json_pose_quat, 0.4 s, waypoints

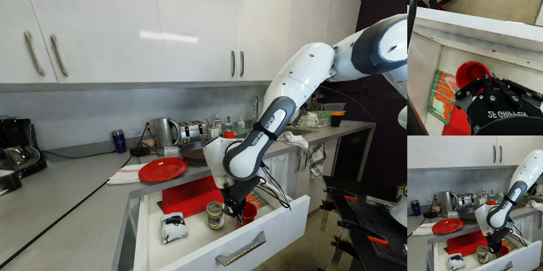R 525 198 -113, -33 -3 -94, 35 92 -15, 8. Camera 417 613 351, 51 -82 -25, -86 -51 -7
{"arm": {"position": [0.525, 0.198, -0.113], "rotation": [0.160, -0.191, -0.967, 0.048], "gripper": 0.008}}

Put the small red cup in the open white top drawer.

{"arm": {"position": [0.527, 0.208, -0.121], "rotation": [0.163, -0.197, -0.966, 0.030], "gripper": 0.005}}
